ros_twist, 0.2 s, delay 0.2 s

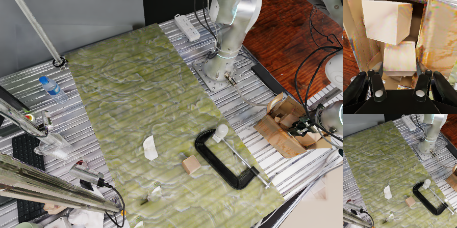R 465 10 174, -24 28 -93, 18 -93 -32, 59. Camera 499 -614 894, -38 25 -89, 48 88 4

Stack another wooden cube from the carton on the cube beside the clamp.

twist: {linear: {x: 0.005, y: -0.015, z: 0.143}, angular: {x: -0.06, y: 0.07, z: 0.00}}
gripper: {position: 0.018}
